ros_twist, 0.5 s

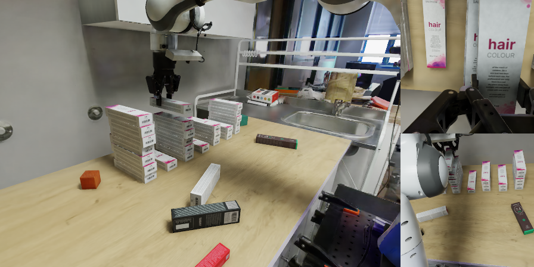R 730 88 199, 2 3 -100, -6 100 3, 46. Camera 135 569 365, 62 -70 -35, -75 -66 2

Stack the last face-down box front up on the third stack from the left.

twist: {linear: {x: 0.000, y: 0.000, z: -0.001}, angular: {x: -0.01, y: 0.01, z: -0.01}}
gripper: {position: 0.006}
